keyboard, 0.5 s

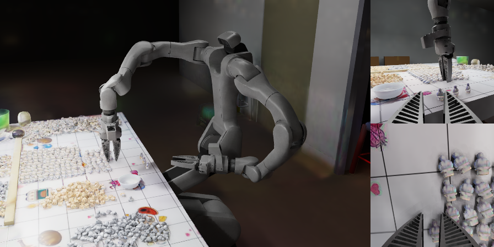R -349 785 1665, -3 99 12, -97 0 -26, 27. L -46 746 1557, -99 -2 15, 15 0 99, 32. Base. Camera 805, 0 34 94, 100 0 0

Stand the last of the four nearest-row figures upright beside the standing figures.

R> a7 w9 x1
